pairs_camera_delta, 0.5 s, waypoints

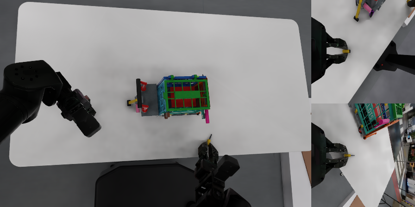R 202 161 864, 18 -51 84, 88 46 9, 11. L -244 54 799, 0 36 93, -76 61 -23, 15. Camera 843, 18 -16 -97

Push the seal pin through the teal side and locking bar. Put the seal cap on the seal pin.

R: position x=+5 y=-7 z=-23 rotation rx=+0.6 ry=-0.4 rz=-3.7 grip=-11 | L: position x=+13 y=+3 z=-20 rotation rx=+1.9 ry=-0.1 rz=-1.3 grip=-15
